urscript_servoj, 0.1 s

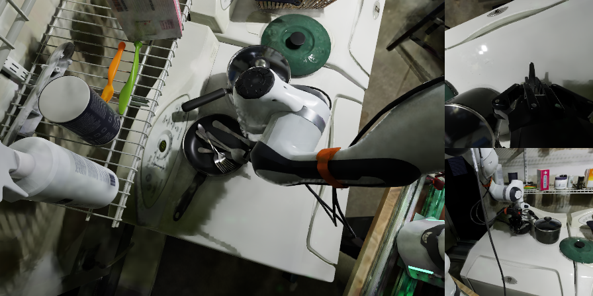R joints 1 18 -1 -121 -2 129 8, 525 2 88, -20 1 -98, 10 100 -1, 18. Camera 522 235 843, 13 -23 -96, -87 -50 0
servoj([0.0164, 0.3212, -0.0141, -2.1123, -0.0282, 2.2572, 0.1343])
rq_move(202)

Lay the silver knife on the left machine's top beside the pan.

servoj([0.0224, 0.1279, -0.0178, -2.3029, -0.0041, 2.2857, 0.3030])
rq_move(255)
